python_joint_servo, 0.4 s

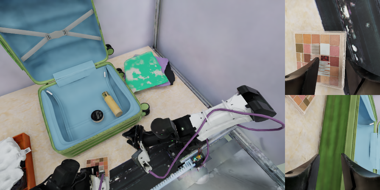R joints 70 41 7 12 4 -63, 133 -59 113, 36 85 -38, 55 14 82, 39. L joints -60 44 11 -19 19 48, 77 117 28, 1 -67 -75, -91 30 -28, 45. Camera -114 3 753, 52 -29 -80, -49 -87 0
right.servo_j([1.228, 0.713, 0.125, 0.204, 0.061, -1.105])
right.gripper.move(0.039)
left.servo_j([-1.046, 0.771, 0.199, -0.332, 0.325, 0.841])
left.gripper.move(0.045)

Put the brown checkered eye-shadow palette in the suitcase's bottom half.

right.servo_j([1.232, 0.712, 0.128, 0.186, 0.052, -1.117])
right.gripper.move(0.038)
left.servo_j([-1.036, 0.944, 0.234, -0.177, 0.296, 0.785])
